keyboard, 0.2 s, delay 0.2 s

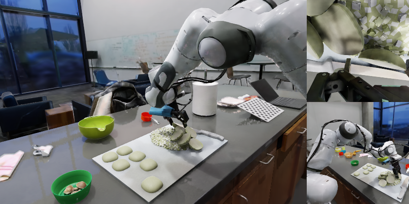R 121 381 912, 34 91 22, -72 10 69, 86. Camera 429, -1 26 97, 100 4 0

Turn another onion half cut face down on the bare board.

> x38
